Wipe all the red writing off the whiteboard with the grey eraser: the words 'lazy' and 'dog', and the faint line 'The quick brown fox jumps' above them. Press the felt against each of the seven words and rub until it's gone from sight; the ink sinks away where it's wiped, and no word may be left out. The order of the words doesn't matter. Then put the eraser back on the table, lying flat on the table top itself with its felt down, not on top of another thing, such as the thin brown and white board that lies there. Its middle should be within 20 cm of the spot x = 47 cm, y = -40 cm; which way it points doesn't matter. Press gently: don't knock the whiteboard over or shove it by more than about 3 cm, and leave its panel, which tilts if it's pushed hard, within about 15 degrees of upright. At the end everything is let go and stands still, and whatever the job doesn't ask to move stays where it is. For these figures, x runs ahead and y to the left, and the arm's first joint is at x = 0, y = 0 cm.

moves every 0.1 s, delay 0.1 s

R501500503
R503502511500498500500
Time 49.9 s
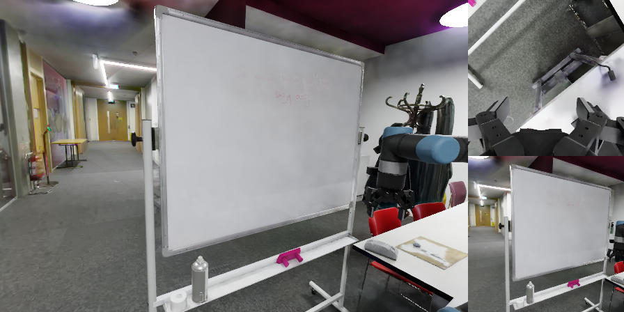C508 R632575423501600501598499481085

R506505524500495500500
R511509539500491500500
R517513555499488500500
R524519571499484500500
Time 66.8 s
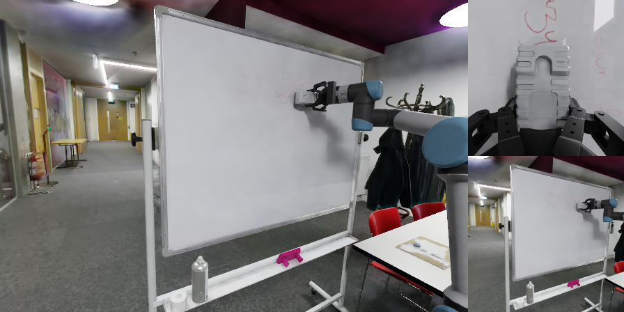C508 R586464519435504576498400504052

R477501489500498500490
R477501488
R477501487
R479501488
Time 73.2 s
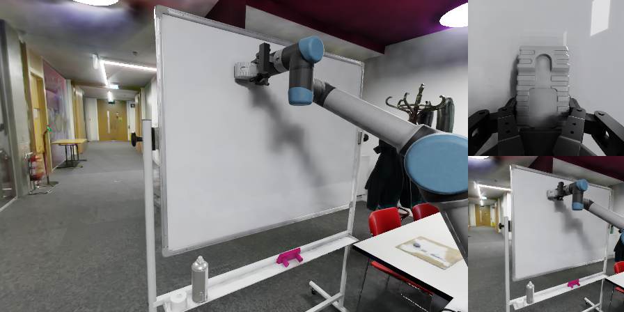C508 R516444480446504584499400504052

R514501513500504499490
R517502514500503500490
R520502515
R523502515500503500490
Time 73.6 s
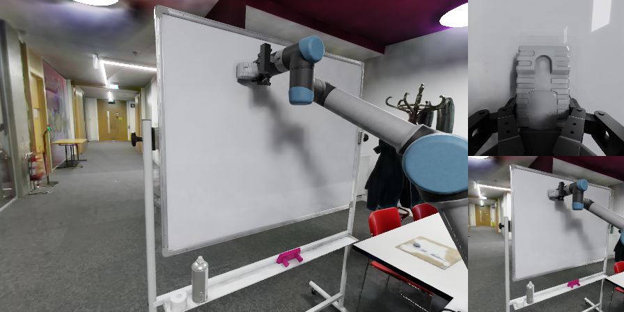C508 R519445482448504585499400504052

R524502514
R524502514
R524501513500502500490
R521501511
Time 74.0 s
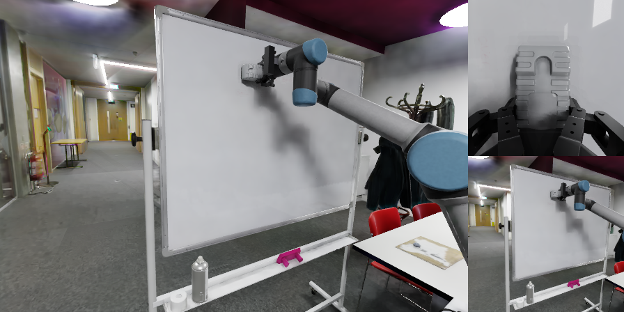C508 R524445486449504586499400504052

R521500511500502500490
R522500511
R523500512500502500490
R524500512
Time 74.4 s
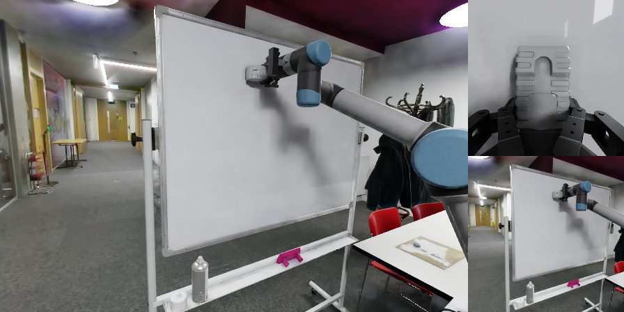C508 R529445488450504587499400504052

R524501513500502500490
R524501513500502500490
R524501513500503499490
R521500511
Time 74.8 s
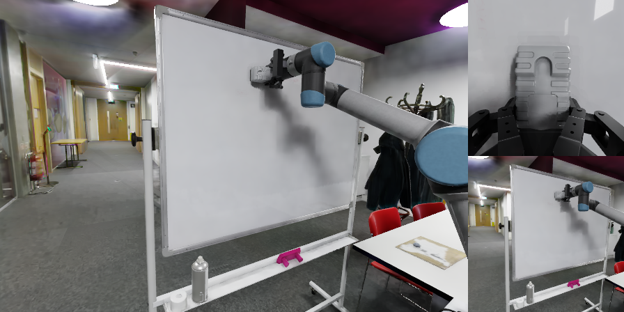C508 R534446491452504588499400504052

R521500511
R522500511
R523501511501502500490
R524501512
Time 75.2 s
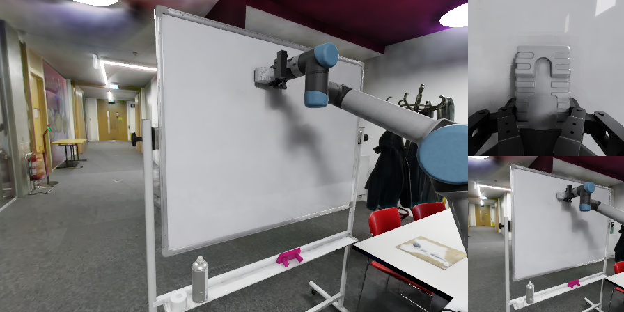C508 R539446494453505588498400504052

R524501512
R524501512500502500490
R524500512
R521500510
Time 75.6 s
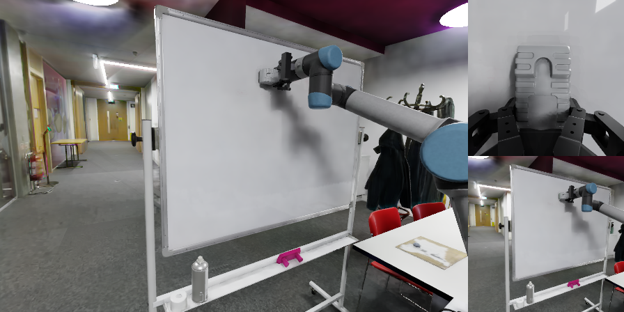C508 R544446497454504589499400504052

R521500510500502500490
R522500511
R523500511501502500490
R524501512501502500490
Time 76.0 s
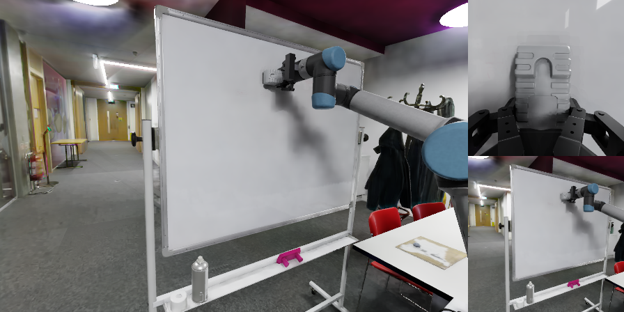C508 R548446499455504589499400504052

R524501512500502500490
R524501512500503500490
R524501512
R521500510
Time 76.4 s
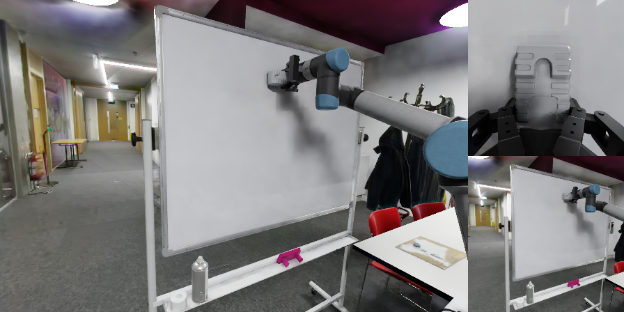C508 R553447502457504590499400504052

R521500510
R522499510500502500490
R523499511
R523498512
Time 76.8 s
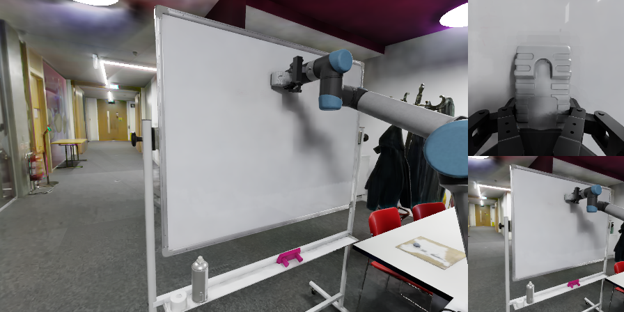C508 R558447504458504591499400504052

R524498512501502499490
R524498512
R524499512500502499490
R521499510
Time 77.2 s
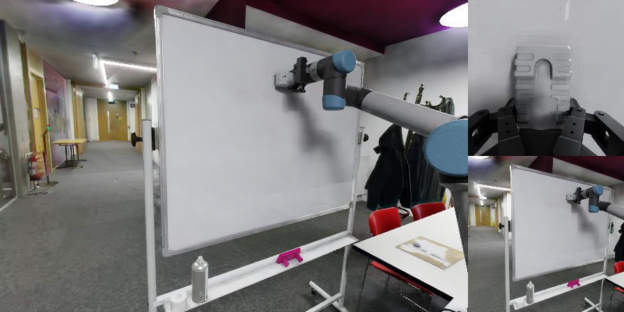C508 R563446507460504591499400504052

R521499510500502500490
R521499510
R522499511500502500490
R523499512
